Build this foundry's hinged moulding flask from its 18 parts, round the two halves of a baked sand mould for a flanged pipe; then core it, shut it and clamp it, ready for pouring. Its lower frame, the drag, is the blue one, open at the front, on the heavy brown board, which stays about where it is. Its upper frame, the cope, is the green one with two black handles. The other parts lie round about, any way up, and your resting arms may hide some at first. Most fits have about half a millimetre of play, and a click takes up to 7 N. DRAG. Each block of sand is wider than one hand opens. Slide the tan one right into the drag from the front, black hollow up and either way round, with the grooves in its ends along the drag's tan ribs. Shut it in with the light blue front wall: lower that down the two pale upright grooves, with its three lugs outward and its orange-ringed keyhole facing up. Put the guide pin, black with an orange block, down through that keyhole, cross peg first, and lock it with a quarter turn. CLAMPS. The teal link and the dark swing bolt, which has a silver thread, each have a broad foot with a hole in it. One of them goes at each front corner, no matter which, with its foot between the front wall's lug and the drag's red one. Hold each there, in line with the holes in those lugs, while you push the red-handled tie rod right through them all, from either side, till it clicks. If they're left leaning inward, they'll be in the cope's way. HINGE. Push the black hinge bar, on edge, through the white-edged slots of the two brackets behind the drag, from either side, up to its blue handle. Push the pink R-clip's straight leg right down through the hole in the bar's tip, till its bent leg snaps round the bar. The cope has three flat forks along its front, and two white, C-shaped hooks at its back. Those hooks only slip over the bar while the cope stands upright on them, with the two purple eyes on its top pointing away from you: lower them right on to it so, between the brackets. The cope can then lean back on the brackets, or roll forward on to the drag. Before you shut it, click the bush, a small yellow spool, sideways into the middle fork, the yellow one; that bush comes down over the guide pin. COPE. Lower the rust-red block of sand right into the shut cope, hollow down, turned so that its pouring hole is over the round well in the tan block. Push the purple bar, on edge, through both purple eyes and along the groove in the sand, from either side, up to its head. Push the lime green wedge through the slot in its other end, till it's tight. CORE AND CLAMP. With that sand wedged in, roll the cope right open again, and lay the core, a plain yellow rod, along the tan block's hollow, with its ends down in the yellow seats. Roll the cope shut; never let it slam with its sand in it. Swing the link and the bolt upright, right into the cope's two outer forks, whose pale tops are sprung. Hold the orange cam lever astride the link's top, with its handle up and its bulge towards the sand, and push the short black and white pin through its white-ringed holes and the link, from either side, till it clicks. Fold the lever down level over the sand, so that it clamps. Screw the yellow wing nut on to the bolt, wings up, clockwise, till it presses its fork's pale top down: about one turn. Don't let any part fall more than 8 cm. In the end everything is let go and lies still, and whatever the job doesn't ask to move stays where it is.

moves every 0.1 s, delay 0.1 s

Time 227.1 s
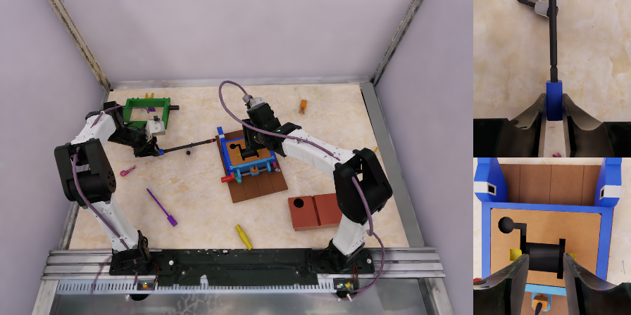C560 R502714386473574562595511528036 L420723380567572520525504403016

L501497501
L500497501
L500497501
L500497501
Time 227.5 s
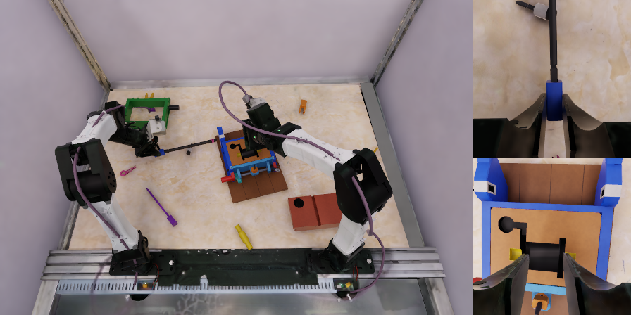C560 R502714386473574562595511528036 L421723380567572520525503403016

L500497501
L500498500
L500497500
L500498500
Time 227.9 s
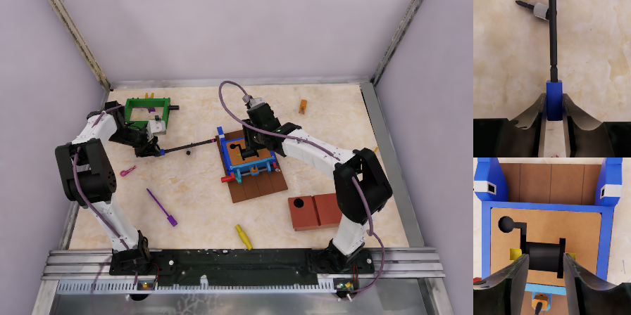C560 R502714386473574562595511528036 L421723380567572520526503403016

L500498500
L500498500
L500498500
L501497501
L503497501
L504497502
L505496503
L504497503
L503497502
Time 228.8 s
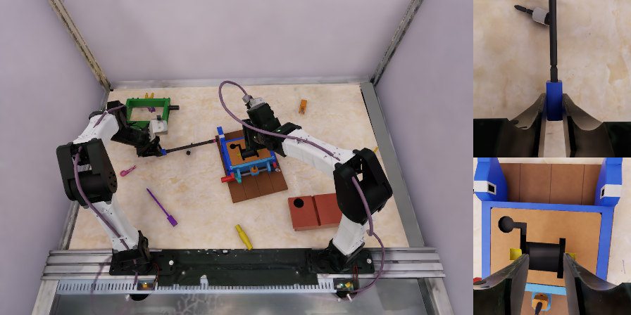C560 R502714386473574562595511528036 L423723380567572519525502403016

L502497502
L501497502
L502497502
L502497502
